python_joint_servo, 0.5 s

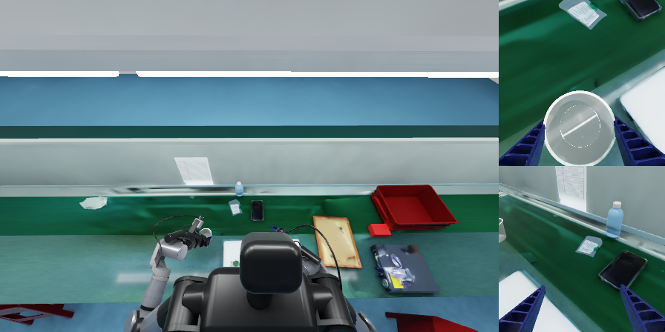R joints 13 -36 21 -128 -52 23 -121, 351 -72 167, 71 65 -26, 67 -74 1, 83. L joints 9 40 11 -127 56 69 102, 355 265 128, 56 -35 -75, -47 -88 6, 71. Camera -73 32 1230, 64 -1 -76, -1 -100 1
right.servo_j([0.224, -0.620, 0.359, -2.242, -0.903, 0.398, -2.114])
right.gripper.move(0.083)
left.servo_j([0.153, 0.704, 0.186, -2.220, 0.969, 1.201, 1.784])
left.gripper.move(0.071)

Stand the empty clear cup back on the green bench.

right.gripper.move(0.084)
left.servo_j([0.311, 0.567, 0.174, -2.123, 0.788, 0.997, 1.849])
left.gripper.move(0.068)
